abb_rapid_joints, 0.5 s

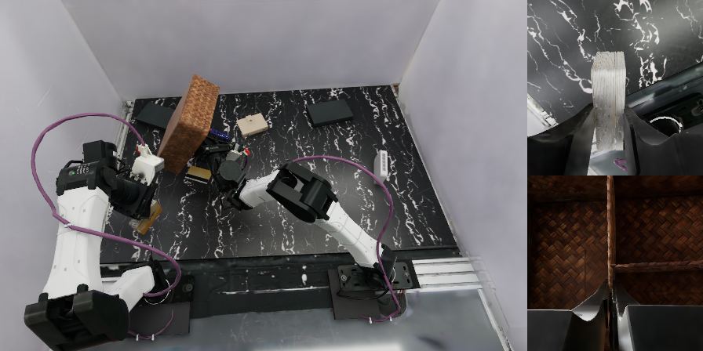R joints 57 143 88 75 35 110, 407 189 207, 90 33 28, 4 57 -82, 3. L joints 9 60 60 -73 13 37, 179 318 171, 31 -18 -93, -49 -87 1, 25. Camera -153 11 868, 51 -2 -86, -6 -100 -1
T_ROB_R: MoveAbsJ [57.1,143.3,87.8,75.1,35.1,110.2], vmax, fine, tool0;
T_ROB_R: g_MoveTo 3.3;
T_ROB_L: MoveAbsJ [9.1,59.7,59.7,-72.9,12.6,37.2], vmax, fine, tool0;
T_ROB_L: g_MoveTo 25.5;

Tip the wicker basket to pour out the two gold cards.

T_ROB_R: MoveAbsJ [57.2,143.6,87.5,74.2,35.1,110.1], vmax, fine, tool0;
T_ROB_R: g_MoveTo 0.0;
T_ROB_L: g_MoveTo 18.9;
